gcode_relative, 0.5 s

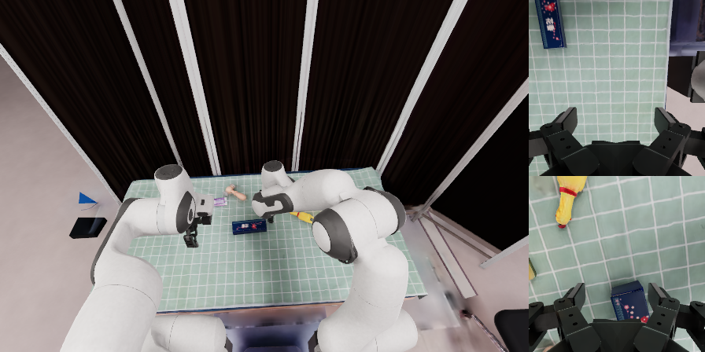R 520 -26 101, -1 0 -100, -99 17 1, 70. L 323 250 302, -2 -1 -100, -100 -1 2, 85. Camera -116 9 1125, 65 0 -76, -2 -100 -2

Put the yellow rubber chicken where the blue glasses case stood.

T1 G91 G1 X12.8 Y-73.4 Z3.7 A0.2 B-0.3 C-10.0 S70.2
